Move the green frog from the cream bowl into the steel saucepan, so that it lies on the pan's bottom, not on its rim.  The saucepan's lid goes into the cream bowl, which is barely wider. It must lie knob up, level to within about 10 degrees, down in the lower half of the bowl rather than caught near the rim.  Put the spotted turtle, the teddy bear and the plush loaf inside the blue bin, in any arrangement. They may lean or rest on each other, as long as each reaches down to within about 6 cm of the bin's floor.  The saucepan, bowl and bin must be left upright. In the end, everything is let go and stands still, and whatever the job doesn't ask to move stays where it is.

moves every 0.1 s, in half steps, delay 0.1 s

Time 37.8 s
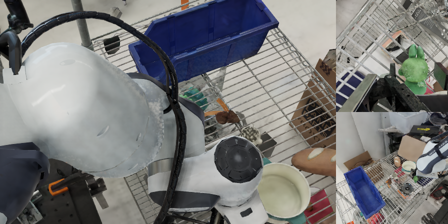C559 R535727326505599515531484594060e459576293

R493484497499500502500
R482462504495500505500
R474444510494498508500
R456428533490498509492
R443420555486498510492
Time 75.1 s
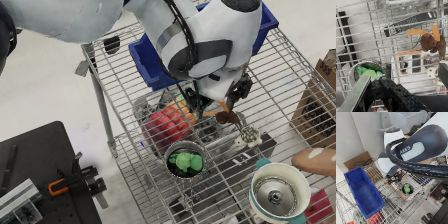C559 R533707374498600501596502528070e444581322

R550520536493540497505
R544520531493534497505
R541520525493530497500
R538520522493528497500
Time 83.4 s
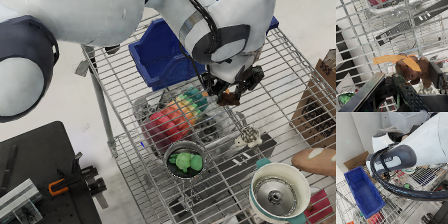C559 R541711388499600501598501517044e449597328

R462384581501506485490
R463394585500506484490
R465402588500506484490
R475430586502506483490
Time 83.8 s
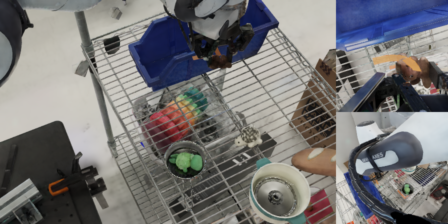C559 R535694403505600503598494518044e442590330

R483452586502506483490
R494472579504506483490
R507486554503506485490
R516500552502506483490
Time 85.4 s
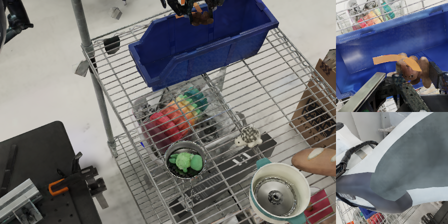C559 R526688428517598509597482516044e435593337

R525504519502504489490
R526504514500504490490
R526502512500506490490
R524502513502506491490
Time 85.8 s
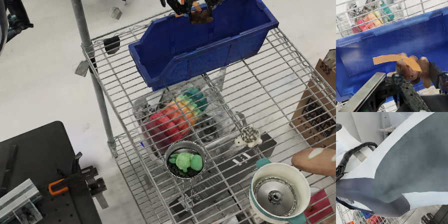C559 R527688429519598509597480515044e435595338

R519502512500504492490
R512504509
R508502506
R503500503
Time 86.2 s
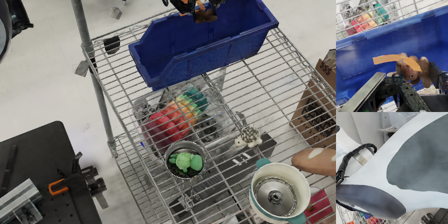C559 R529688430522597509596477514044e435597338

hold
R500496498
R499496496
R497498497
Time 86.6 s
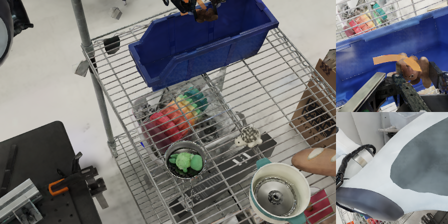C559 R530688431523597509596476513043e435598339

R497500497
R497500497
R497500497
R497500497
R497500497
R498506499502500501490
R500514500
R503538505504498501490
R507560511506498499490
R506586509506498501490
R502604508
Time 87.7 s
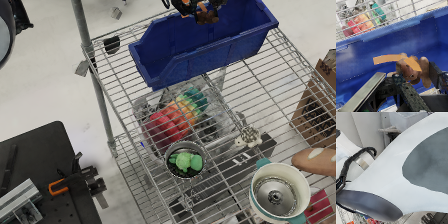C559 R530693431524597509596475514043e436600340

R501588506
R500586508505500503490
R501584512505500505490
R500568516507500504490
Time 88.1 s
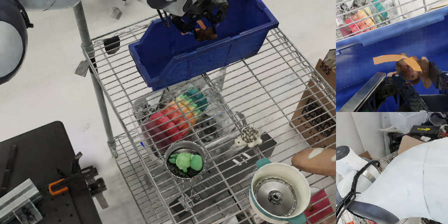C559 R530705430524597508596475515043e437606341

R502568518507500504490
R505566519509500504490
R505562519509502504490
R505548519509502504490
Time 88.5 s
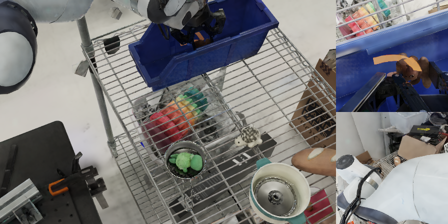C559 R530715429524597508596475515043e438611341

R503542520509502504490
R503534522509502504490
R501532522509502504490
R503530520509502504490
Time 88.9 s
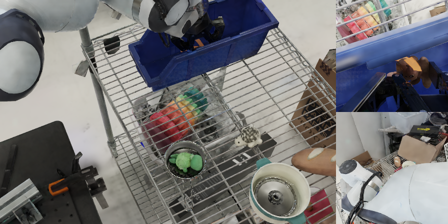C559 R530721429524597508596475515043e439616342

R499526515507502504490
R496524511506502507490
R492520508504502507490
R491518506504502509490
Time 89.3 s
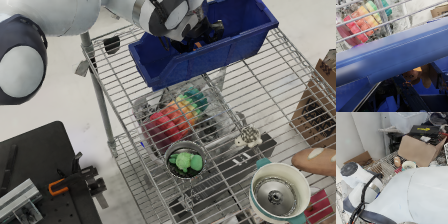C559 R530724429524597507596475515043e439618342

R491514506504502507490
R492510508504502507490
R494508508504502507524
R494508508504502507524
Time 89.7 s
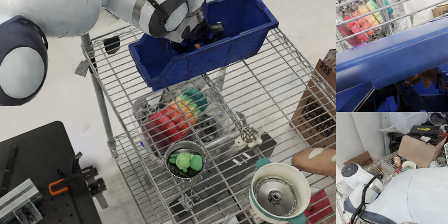C559 R530725429524597507596476515043e439619342

R494508508504502507524
R494508508504502507518
R496506507504502507510
R497504507
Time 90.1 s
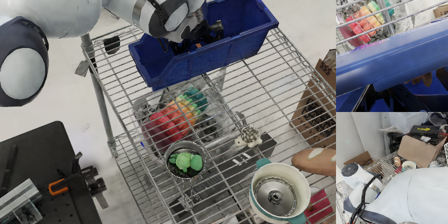C559 R529725429522597507596477514067e440619342

R499504504
hold
hold
hold
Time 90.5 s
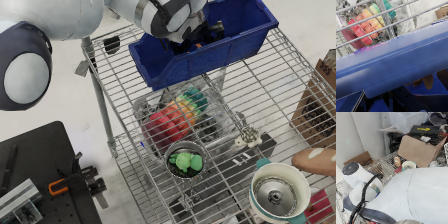C559 R529726430520598509597479513068e441620341

hold
hold
hold
hold
hold
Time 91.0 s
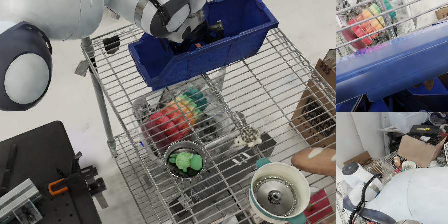C559 R529726430520598509597479513068e441621341

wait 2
R497490497
R496482493498500500500
R491456488497500503500
R488430484495500503500
R488398482495500503500
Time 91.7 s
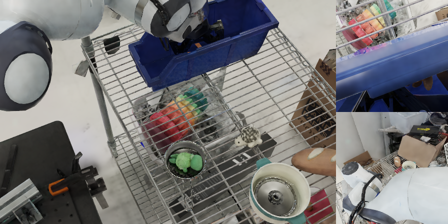C559 R529725431520598509597479514068e440619341

R489376480495500503500
R488366474494502501500
R487366470492502502500
R492380450492500502500
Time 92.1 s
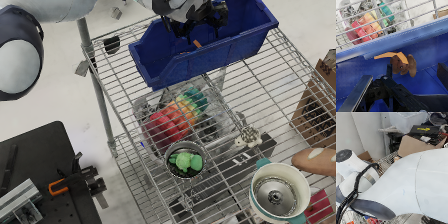C559 R529706432518598509597481514068e440609340

R498396433491498504500
R511424409491498504510
R520446393489496507510
R522464392491496506508
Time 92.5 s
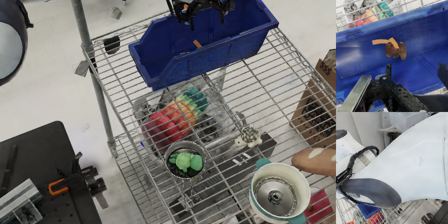C559 R531693427516598508597482516074e439600338

R525480389491496506505
R526488391493496506505
R523494396494496508505
R523506398496496507500
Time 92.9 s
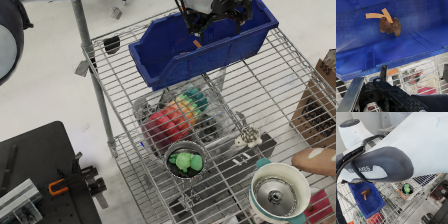C559 R538691413514599506597485519082e441594333

R522514402497494507500
R519522407497494507500
R519528413499496506500
R521532415499496506500
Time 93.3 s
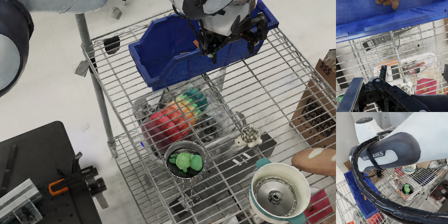C559 R544694400510599503597489523083e445592329

R521534417501496506500
R525536416501496506500
R528540417501496504500
R527540422501496504500
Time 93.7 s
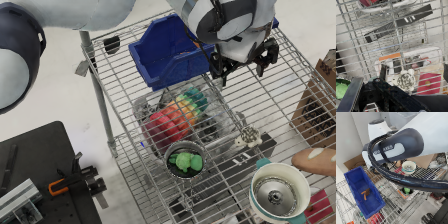C559 R549700386506600502596494526083e449592325

R519532442
R517532451500496502500
R515530459
R514528462
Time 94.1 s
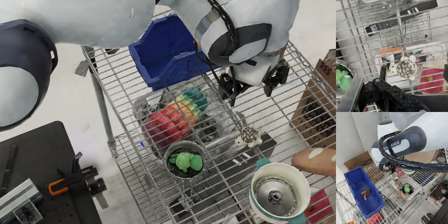C559 R552703378503600502596496528083e452593323

R512526464500498500500
R513522468
R509518477
R504514483500500500500
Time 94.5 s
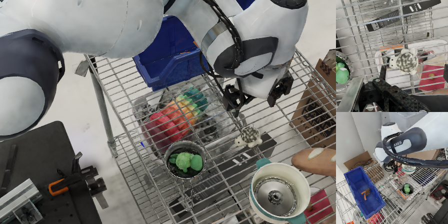C559 R554706373502600501596498529083e454594321

R500514484
R498514482499500502500
R497516480
R494516477497500503500
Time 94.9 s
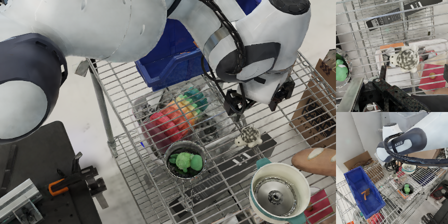C559 R555707371501600501595499530083e455594321

R495514481
R494510485
R495506489
R495504489
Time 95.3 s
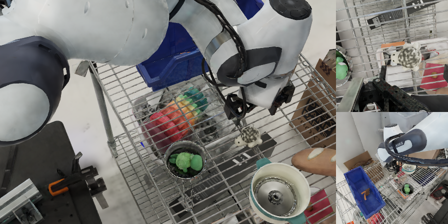C559 R555709370500600500595500530083e455595321

R496504491
R496504491
R496504491
R496504491
R496502493
R499500496
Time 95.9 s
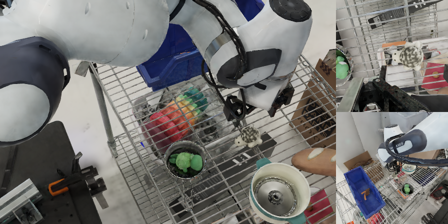C559 R554710369500600500595500530083e456595321

hold
R502496500
R502496500
R502496500
R502496500
R502496500
R502496500
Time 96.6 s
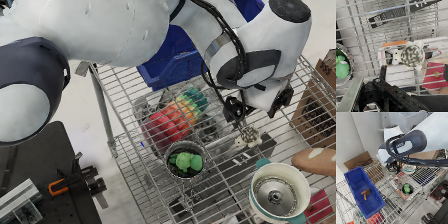C559 R554710368500600499595501530083e456595320

R500496500
hold
hold
hold
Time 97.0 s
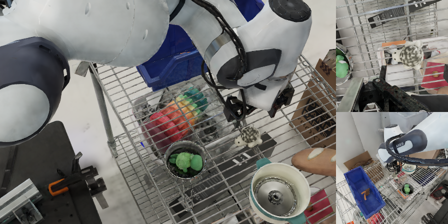C559 R554709369500600499595500531083e456595320

hold
hold
hold
hold
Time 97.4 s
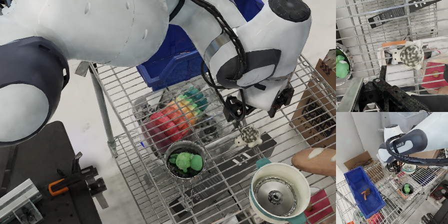C559 R554709368500600499595500530083e455595320

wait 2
R504506501
R507514503502498500500
R512536505503496497500
R518558508505492495500
R517576504503492495500
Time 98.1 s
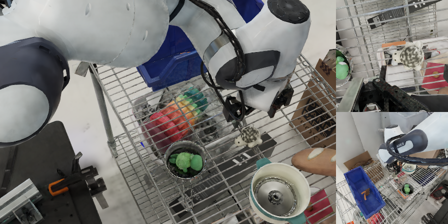C559 R554710369501600500595499530083e456595320

R515586503501490496500
R515582501500490498500
R515564503500490498500
R518550506501492498500
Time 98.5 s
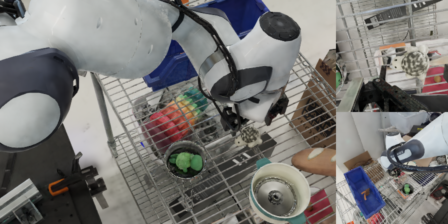C559 R554720368502600501595498531083e457599321

R520542508502492500500
R521538509502494500500
R521536509502494500500
R518534508500494500500
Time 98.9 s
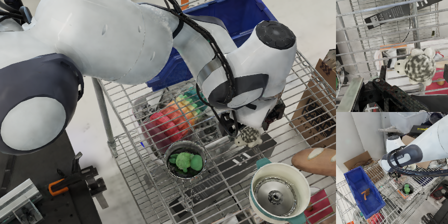C559 R553725368502600500595498531083e458601321

R514532505500494502500
R509530504499494504500
R507528503499494504500
R509524504499494504500
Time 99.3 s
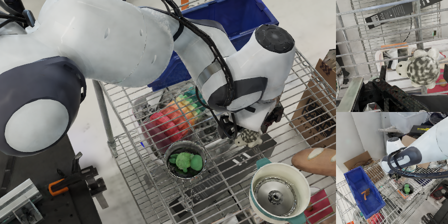C559 R553727367501600500595499531083e458603321

R511520504499494504500
R512518505501494504500
R514516505500494502500
R514516505500494502460
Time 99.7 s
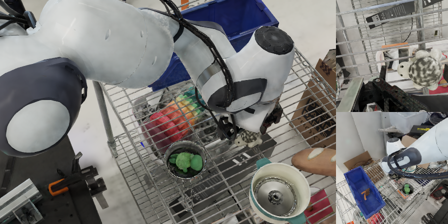C559 R553727367501600499595499531083e458603322

R514516505500494502460
R514512507500494502460
R517504512502496500460
R516494517504496499460
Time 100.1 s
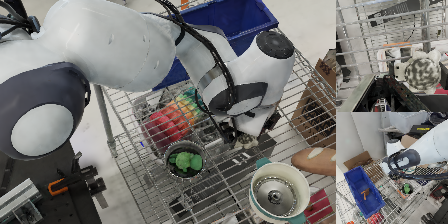C559 R552730366499600498594501533057e459605321

R512492516504498499460
R505494511502500500460
R501494506502500500460
R500494502500502500460
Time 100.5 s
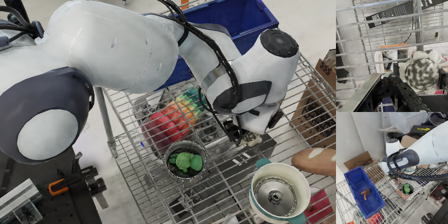C559 R554730368500600500594501534051e460608321

R498496499
R497496497
R499498496
R499498494
R497498497
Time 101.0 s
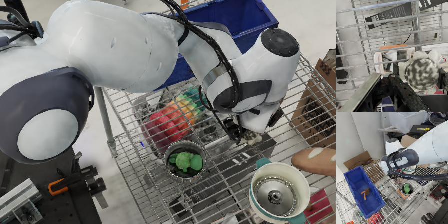C559 R555730368499600500594501534051e460608321

R497498497
R496498499
R496498499
R496498499
R496498499
R496498499
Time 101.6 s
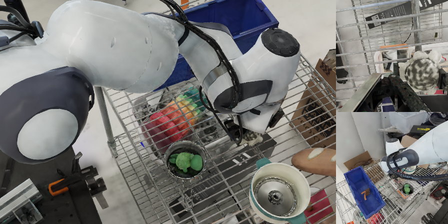C559 R555729368500600500594500534051e460608322

R498500499
R497500497
R497500497
hold
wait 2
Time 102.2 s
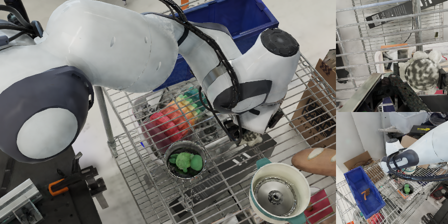C559 R554730368499600499594501534051e460607322

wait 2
R496488499
R493480497499498502490
R485454499
R478434501497498505490
R463410519497496505490
